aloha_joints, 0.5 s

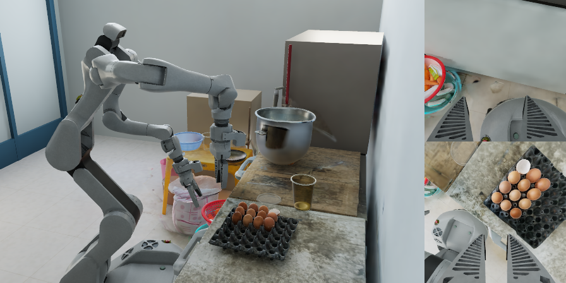R joints 55 -52 -117 -94 142 -69 -41, 473 -243 193, 0 0 -100, 41 -91 0, 46. L joints 81 0 2 -115 -3 60 2, 332 204 -129, 41 -4 -91, -1 -100 4, 119. Base. Camera 553 -1723 904, -7 94 -34, 100 8 0
[1.410, 0.006, 0.030, -2.005, -0.050, 1.042, 0.026, 0.99, 0.954, -0.911, -2.044, -1.642, 2.472, -1.197, -0.721, 0.38, 0.000, 0.000, 0.000]

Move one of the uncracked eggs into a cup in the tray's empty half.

[1.410, 0.006, 0.030, -2.005, -0.050, 1.042, 0.026, 0.99, 0.954, -0.911, -2.044, -1.642, 2.472, -1.198, -0.722, 0.38, 0.025, -0.005, 0.003]
